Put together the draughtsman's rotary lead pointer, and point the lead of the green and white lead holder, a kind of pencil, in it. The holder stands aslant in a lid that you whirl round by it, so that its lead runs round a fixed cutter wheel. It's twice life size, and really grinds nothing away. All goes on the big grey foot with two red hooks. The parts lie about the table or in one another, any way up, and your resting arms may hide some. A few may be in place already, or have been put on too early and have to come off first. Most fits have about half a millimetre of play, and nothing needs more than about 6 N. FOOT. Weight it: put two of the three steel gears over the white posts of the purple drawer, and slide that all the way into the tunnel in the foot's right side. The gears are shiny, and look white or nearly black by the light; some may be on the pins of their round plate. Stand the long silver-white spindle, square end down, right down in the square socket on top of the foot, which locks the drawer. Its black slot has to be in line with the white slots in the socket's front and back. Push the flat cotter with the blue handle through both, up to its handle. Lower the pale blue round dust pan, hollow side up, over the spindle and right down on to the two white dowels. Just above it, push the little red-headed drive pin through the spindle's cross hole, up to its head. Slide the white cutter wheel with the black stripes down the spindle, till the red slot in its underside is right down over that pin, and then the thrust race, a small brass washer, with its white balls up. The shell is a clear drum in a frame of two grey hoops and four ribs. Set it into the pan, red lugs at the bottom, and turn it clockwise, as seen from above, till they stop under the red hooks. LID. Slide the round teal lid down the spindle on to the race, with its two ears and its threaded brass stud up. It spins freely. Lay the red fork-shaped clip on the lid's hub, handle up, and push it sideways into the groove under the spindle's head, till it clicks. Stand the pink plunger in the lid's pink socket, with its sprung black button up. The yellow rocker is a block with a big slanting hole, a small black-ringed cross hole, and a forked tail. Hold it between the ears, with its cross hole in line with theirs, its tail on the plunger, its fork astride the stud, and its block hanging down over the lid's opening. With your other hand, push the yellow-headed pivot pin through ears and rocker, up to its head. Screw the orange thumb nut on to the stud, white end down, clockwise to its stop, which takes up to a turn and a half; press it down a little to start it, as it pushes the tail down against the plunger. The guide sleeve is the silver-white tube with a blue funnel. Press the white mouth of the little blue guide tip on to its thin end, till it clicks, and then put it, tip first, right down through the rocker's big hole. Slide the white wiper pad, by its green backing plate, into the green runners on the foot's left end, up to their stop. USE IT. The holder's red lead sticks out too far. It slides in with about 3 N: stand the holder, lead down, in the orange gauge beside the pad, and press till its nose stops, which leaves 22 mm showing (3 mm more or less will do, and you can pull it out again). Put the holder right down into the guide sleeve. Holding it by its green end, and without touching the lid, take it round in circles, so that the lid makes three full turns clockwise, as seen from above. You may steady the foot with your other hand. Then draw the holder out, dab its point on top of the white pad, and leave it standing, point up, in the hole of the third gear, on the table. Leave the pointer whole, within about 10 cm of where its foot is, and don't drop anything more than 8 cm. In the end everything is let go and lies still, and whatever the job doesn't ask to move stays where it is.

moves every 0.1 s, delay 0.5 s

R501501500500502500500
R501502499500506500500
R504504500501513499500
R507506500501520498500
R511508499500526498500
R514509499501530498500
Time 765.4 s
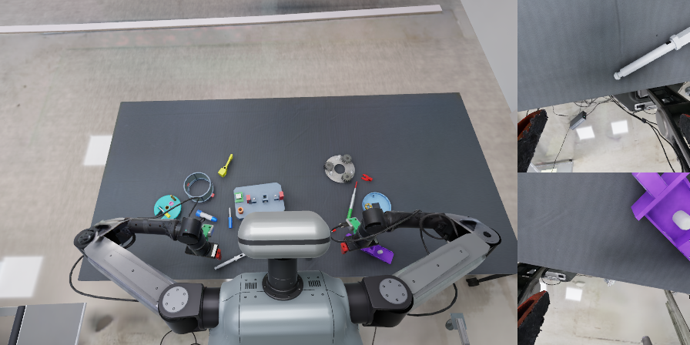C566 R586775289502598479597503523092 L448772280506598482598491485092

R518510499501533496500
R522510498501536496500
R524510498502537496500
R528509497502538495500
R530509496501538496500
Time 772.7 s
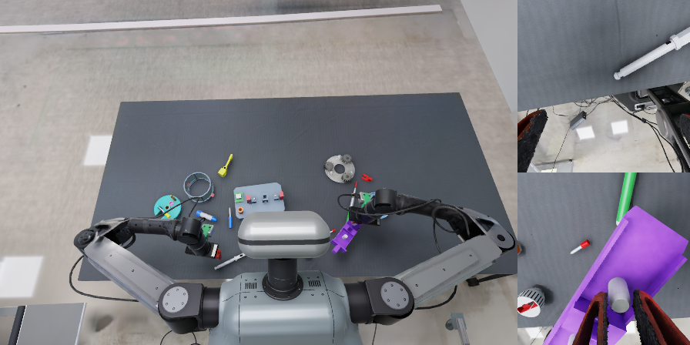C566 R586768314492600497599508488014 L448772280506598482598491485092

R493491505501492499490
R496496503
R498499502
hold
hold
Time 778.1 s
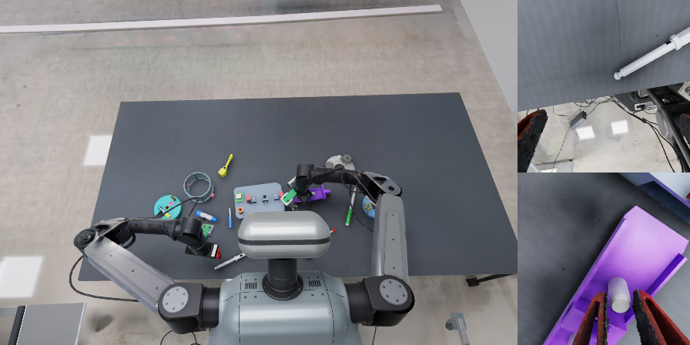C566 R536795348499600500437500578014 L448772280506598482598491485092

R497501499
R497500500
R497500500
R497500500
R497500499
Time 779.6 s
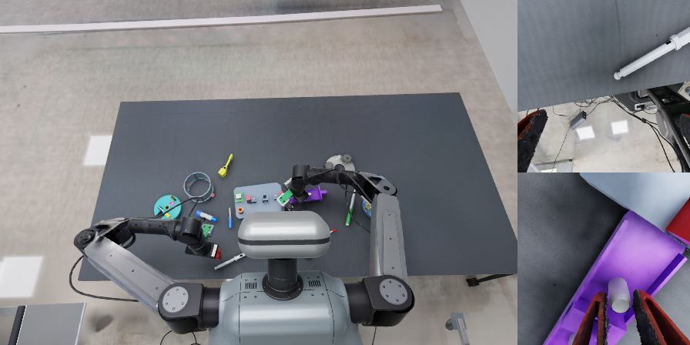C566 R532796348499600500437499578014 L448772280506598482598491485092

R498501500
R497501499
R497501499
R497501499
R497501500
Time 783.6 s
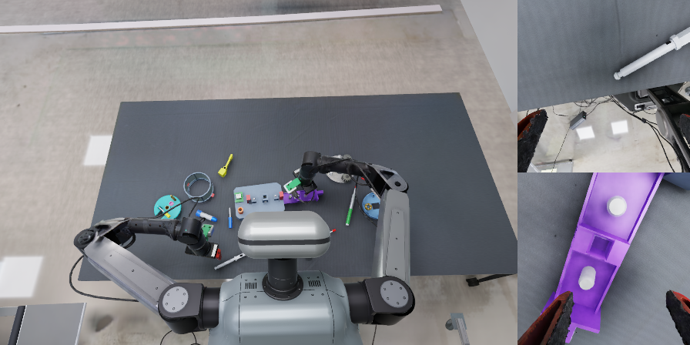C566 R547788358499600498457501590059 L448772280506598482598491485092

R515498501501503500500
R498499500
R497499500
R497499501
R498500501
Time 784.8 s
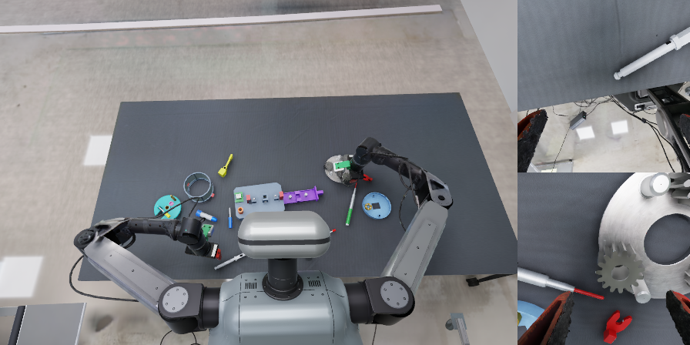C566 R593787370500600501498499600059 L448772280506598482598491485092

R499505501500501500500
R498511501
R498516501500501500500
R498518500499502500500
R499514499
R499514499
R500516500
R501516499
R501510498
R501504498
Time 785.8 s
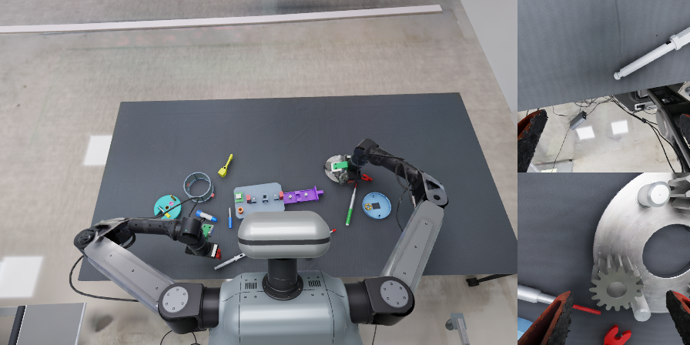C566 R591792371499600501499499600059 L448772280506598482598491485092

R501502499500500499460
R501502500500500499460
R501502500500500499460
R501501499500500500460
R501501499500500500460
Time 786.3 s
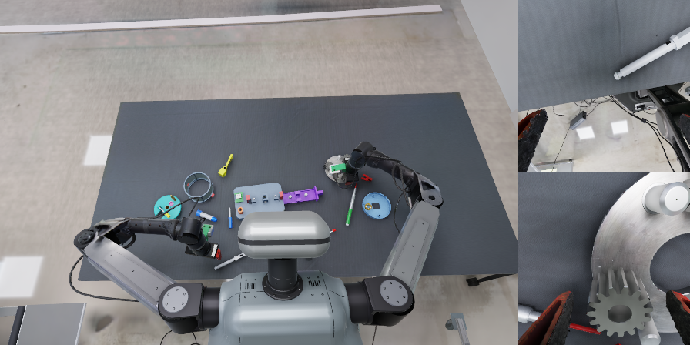C566 R591797371499600500500500600059 L448772280506598482598491485092

R501501500500500500460
R501490500
R501477499
R492462496
R485450498
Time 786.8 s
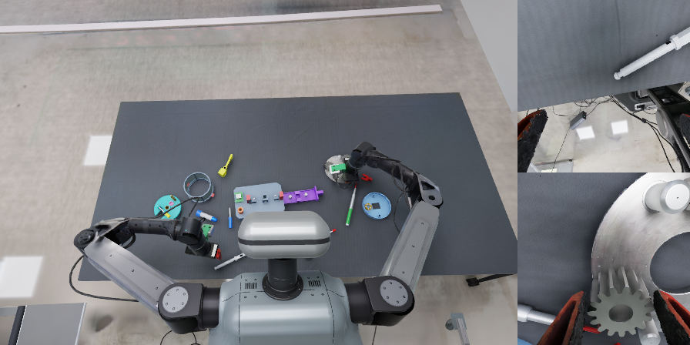C566 R591797371500600500499500600042 L448772280506598482598491485092

R475448497
R469451495
R480468498
R493484503
R500493502
R501495501
R501495502
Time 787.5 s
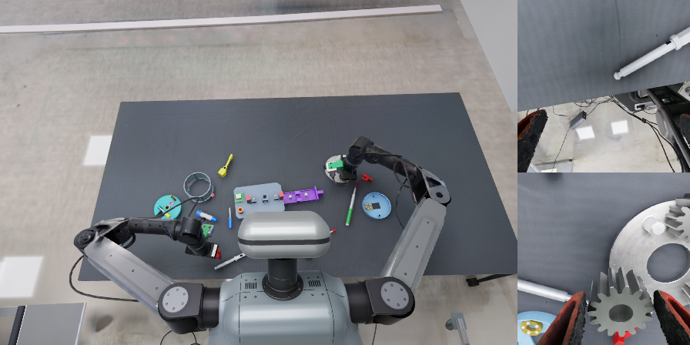C566 R584781367500600499501501600042 L448772280506598482598491485092

R501495502
R501496502
R501498501
hold
hold
hold
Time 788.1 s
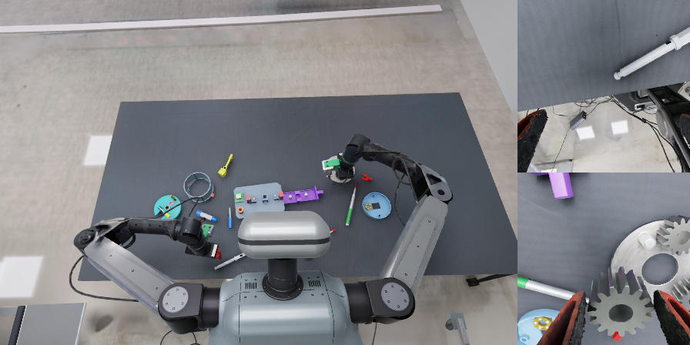C566 R580776367500600500499500600042 L448772280506598482598491485092

R489503498500496499490
R459513492499483499490
R420524481499468500490
R386531466498458501490
R375531453497455503490
R388525450498461504490
R423515461499474504490
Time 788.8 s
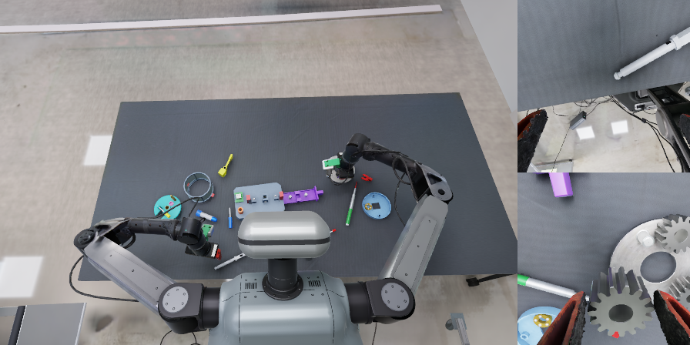C566 R578776367501600500496500600042 L448772280506598482598491485092

R463507478499487502490
R490503493500496500490
R499502499
R498502499
R498502499
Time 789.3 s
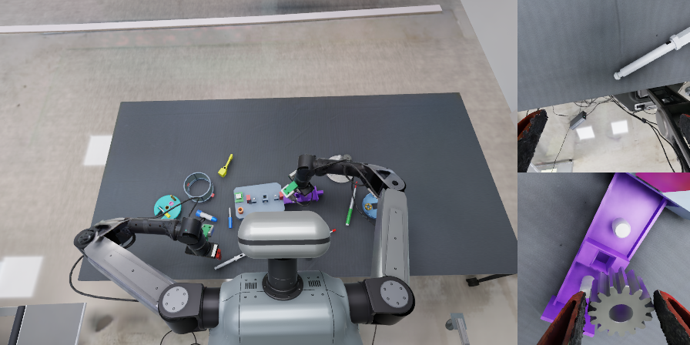C566 R534787350499600499439500579042 L448772280506598482598491485092

R499502499
hold
hold
hold
hold
R499501500
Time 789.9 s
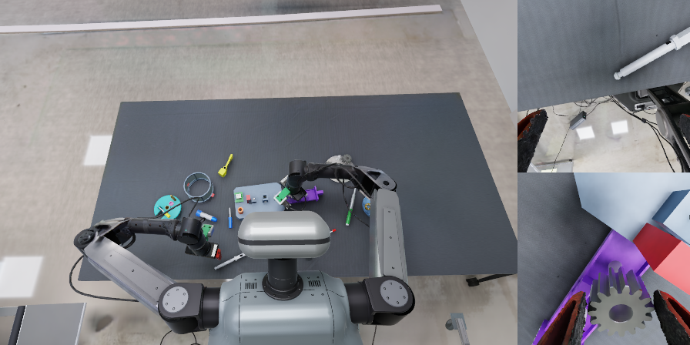C566 R528788347498600499433500575042 L448772280506598482598491485092

R499502500
R499503500
R499503500
R499503500
R499502501
R499503501
R499503501
R499503500500499501490
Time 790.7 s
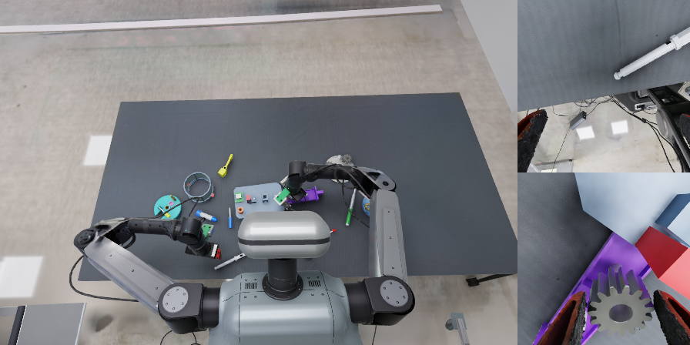C566 R528789346498600499433500574042 L448772280506598482598491485092

hold
hold
hold
hold
R501500500
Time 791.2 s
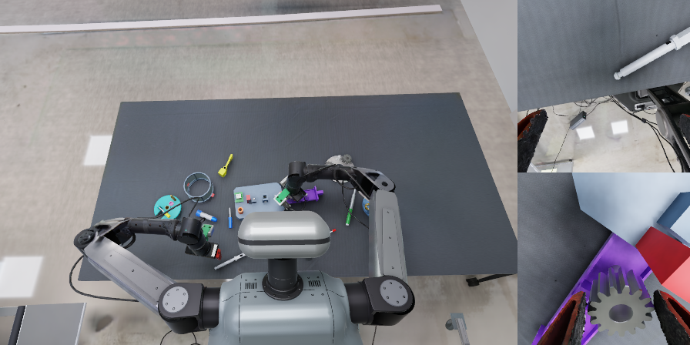C566 R528790347498600499433500574042 L448772280506598482598491485092

R502500500
R501503500
R500506501
R500506500
R500506500
R500506499
R500506500
R500505500
R499504500
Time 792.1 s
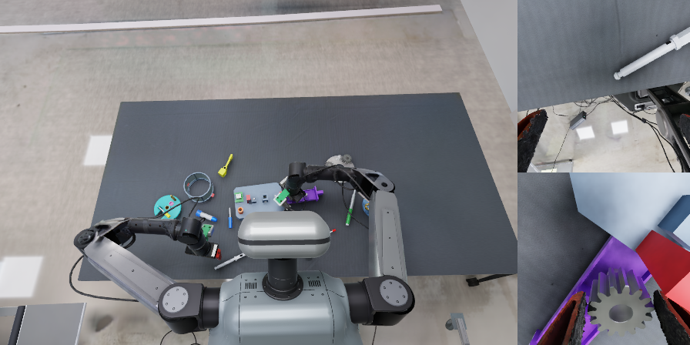C566 R528791347497600499432499573042 L448772280506598482598491485092

R499504500
R499504500
R499503500
R499503500
R499503500
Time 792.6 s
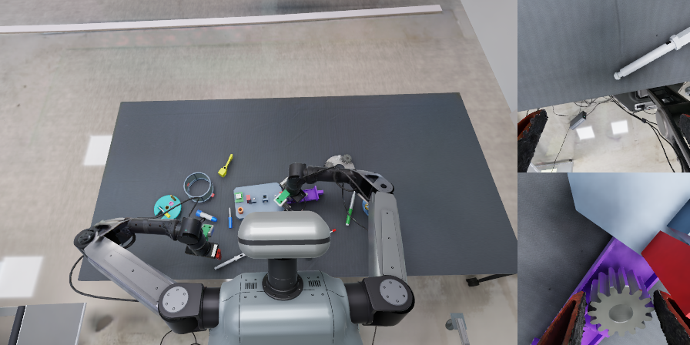C566 R528794347497600499432499574042 L448772280506598482598491485092

R499502500
R499502500
R499502500
R499503500
R499503500
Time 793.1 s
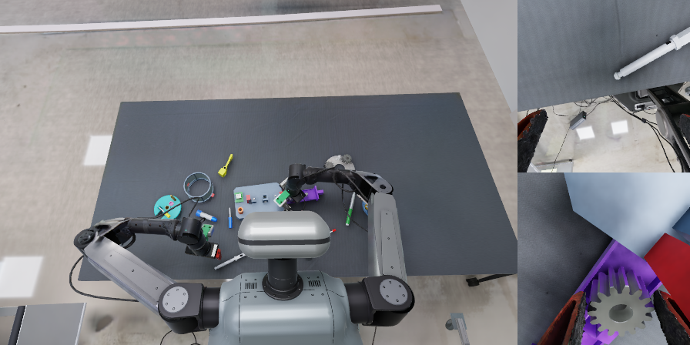C566 R528795347498600498432499574042 L448772280506598482598491485092

R499503500
R499503500
R499503500
R499503500
R499503501
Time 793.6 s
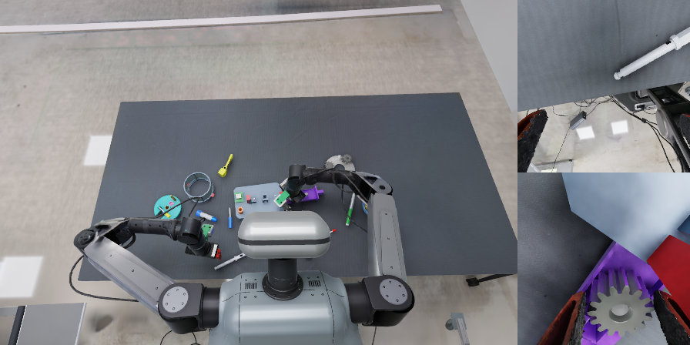C566 R528797347498600499432499574042 L448772280506598482598491485092

R499502501
R499502501
R499502501
R499502501
R499502501
R499502501
R499502501
R500501500
R500500500
R500500500501500500514
R500500500501500500510
R500500500501500500508
R501500497
R501500497
R501500497
R501490498
R501479499
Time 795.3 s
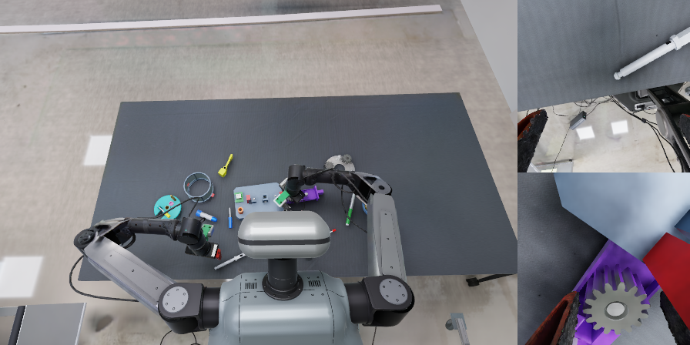C566 R528797348498600500432498573051 L448772280506598482598491485092

R501468501500500500508
R503462505501500500508
R503474506501500500505
R503488506
R502497502
hold
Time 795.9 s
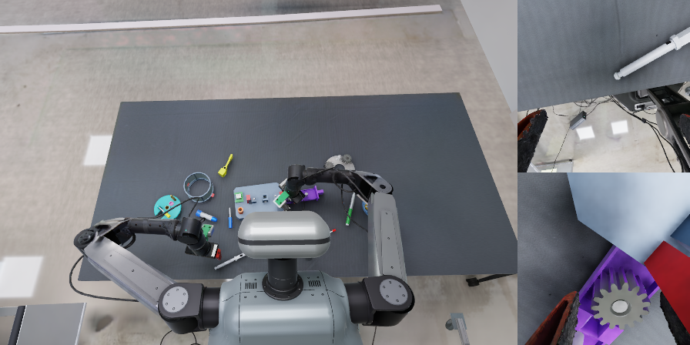C566 R528795346498600499432499573051 L448772280506598482598491485092

hold
hold
R509502508499508501500
R528506528498528504500
R558510555497551508500
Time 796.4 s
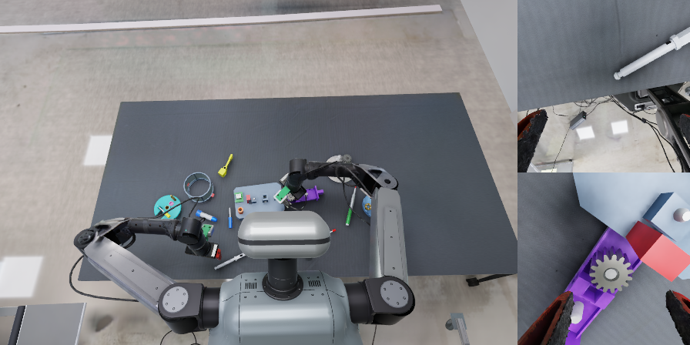C566 R528785347497600500432498573059 L448772280506598482598491485092

R591509575497566511500
R614503581499571512500
R615497570502563510500
R587495544503541506500
R543496517502517502500
R509498504500504501500
R497499501
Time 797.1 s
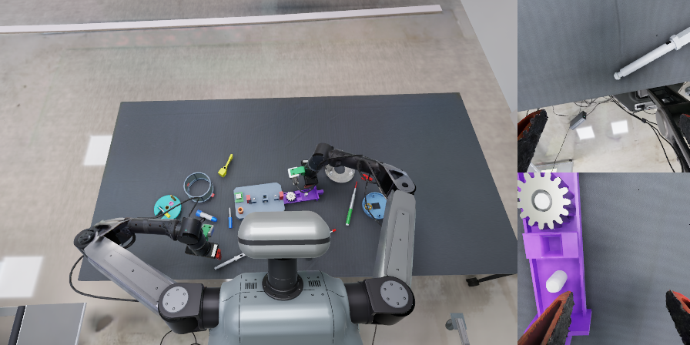C566 R548788368482598501499499600059 L448772280506598482598491485092

R496499502
R497499502
R497499502
R498499501
hold
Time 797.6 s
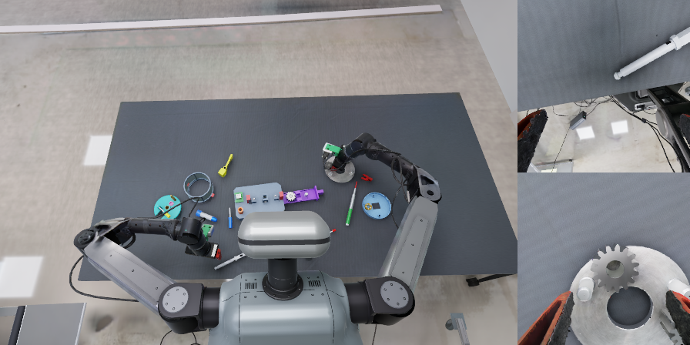C566 R576787384478597513547499588059 L448772280506598482598491485092

hold
hold
R498505501501499500500
R496511501500498500500
R495516500500498500500
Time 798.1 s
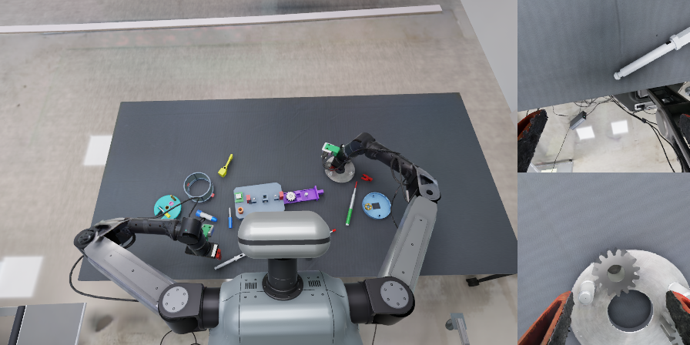C566 R575787384478597513547499588059 L448772280506598482598491485092

R495518499
R496519499
R497516500
R497515500
R497514500
R498510499
R499506498
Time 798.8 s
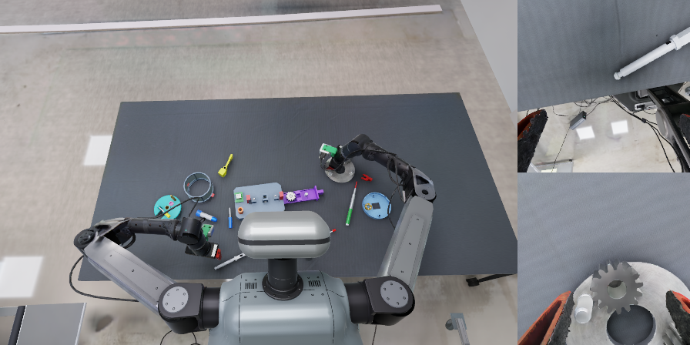C566 R573790385476596513546499589059 L448772280506598482598491485092

R501503499500499499460
R502502499500499499460
R501502499500500499460
R501502499499500500460
R501502499499499500460
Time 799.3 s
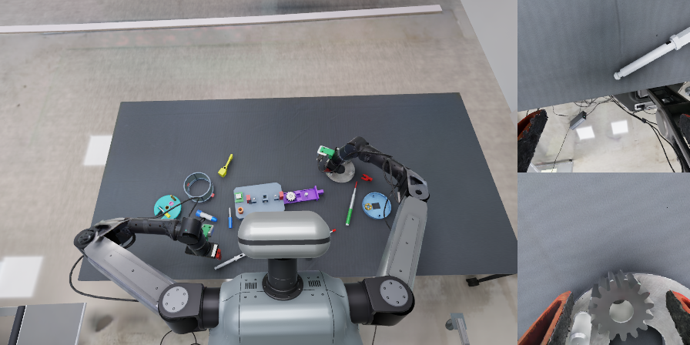C566 R572796386476596513545499589059 L448772280506598482598491485092

R501501499500500499460
R501493499
R502485499
R500473498
R500463501
